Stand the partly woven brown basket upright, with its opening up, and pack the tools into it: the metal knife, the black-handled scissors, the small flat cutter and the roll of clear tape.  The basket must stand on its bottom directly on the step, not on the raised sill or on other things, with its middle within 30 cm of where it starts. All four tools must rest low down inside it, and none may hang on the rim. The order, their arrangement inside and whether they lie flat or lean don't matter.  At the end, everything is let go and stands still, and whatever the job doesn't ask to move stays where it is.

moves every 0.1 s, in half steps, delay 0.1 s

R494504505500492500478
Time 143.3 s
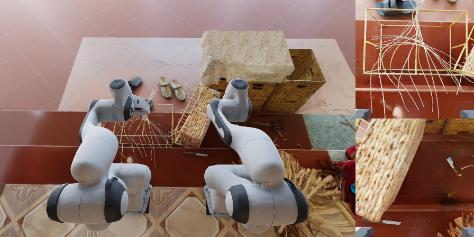C562 R562735381499600502600501497079e559651264 L436736382502600500600498499078e434651266

R490508512500484500480
R481514521500468500495
R474520532500456500507
R467526538498448499500
R468530543498444499500
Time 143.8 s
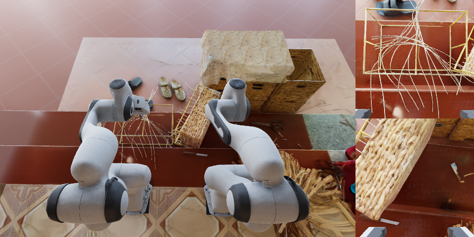C562 R558736383499600503599500515056e561650267 L436736382502600500600498499078e434651266

R470532545498442499500
R471532548498442499500
R473532548499442498500
R473532548499440498500
R473532548499440498500
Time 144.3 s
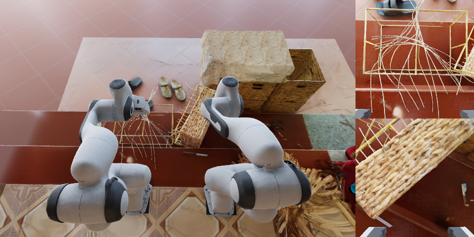C562 R552741389498600503587501548056e563647276 L436736382502600500600498499078e434651266

R471532548499440498500
R471532548499440498500
R471532548499440498500
R473532548499442498500
R473534548499442498500
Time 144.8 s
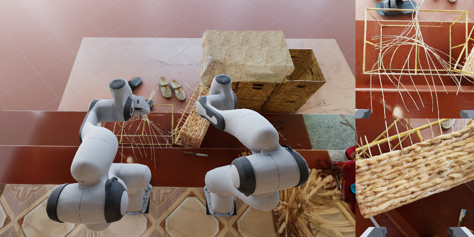C562 R545745396497600502564501577056e563644287 L436736382502600500600498499078e434651266

R473534548499442496500
R473534548499440496500
R471534548501440496500
R471534548501440498500
R471534548499440498500
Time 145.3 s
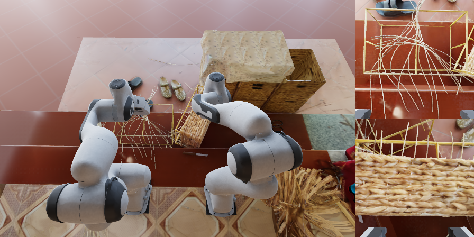C562 R540749402498600501536500593056e562644297 L436736382502600500600498499078e434651266

R471534548499442498500
R470534549499442498500
R468534549501442498500
R468534549500442500500
R466534548500442500500
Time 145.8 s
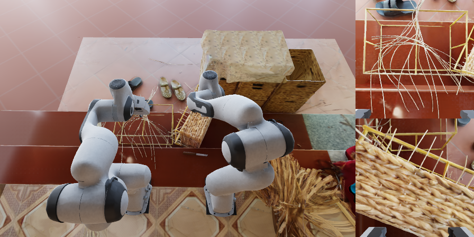C562 R534754408499600500501500600056e559644306 L436736382502600500600498499078e434651266

R466534548500442500500
R465536548498442501500
R465536548498442501500
R463536547498442501500
R462536549499442502500
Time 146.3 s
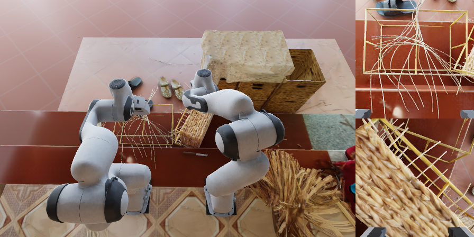C562 R529758415500600500464500593056e555646316 L436736382502600500600498499078e434651266

R461536547499442502500
R461536545499444502500
R462536543499444502500
R464534541499442502500
R465532539499442502500
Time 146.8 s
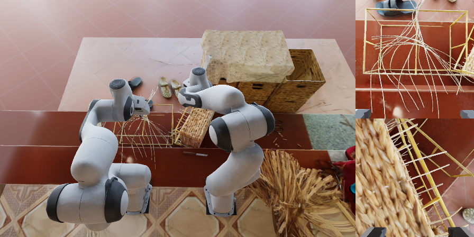C562 R523763421500600499434501575056e551649324 L436736382502600500600498499078e434651266

R470532537499442502500
R472532536499444502500
R477538533499458502500
R481540530499472502500
R486542525499484502500
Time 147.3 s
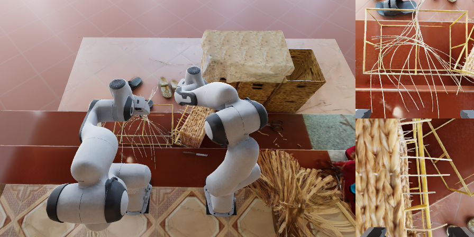C562 R518767426501600499412501548056e547652331 L436736382502600500600498499078e434651266

R487538521499490502500
R490534520501492502500
R490530518501494502500
R491528516501494502500
R491528516
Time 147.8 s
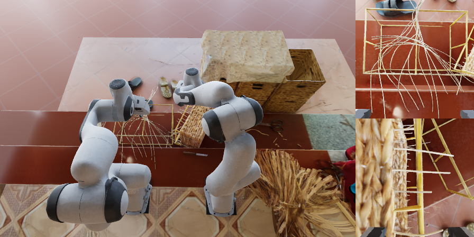C562 R516772428501600499411501545056e546654335 L436736382502600500600498499078e434651266

R492526514
R494520513
R495516511
R497512510
R497510510
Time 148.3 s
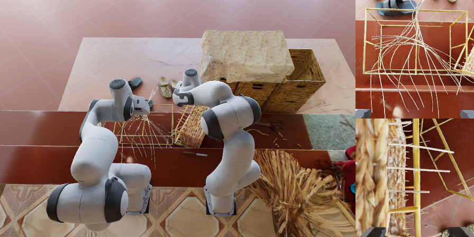C562 R516774429501600499410501544056e545655337 L436736382502600500600498499078e434651266

R498510508
R498510508
R496510505
R497508503
R497504503
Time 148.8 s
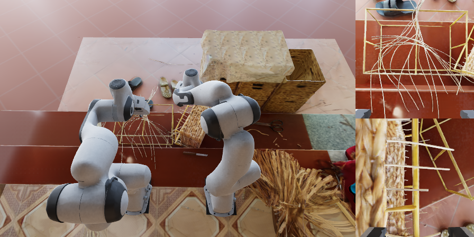C562 R516775429500600500410501543056e545656337 L436736382502600500600498499078e434651266

hold
hold
hold
hold
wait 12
R502512499498498499473
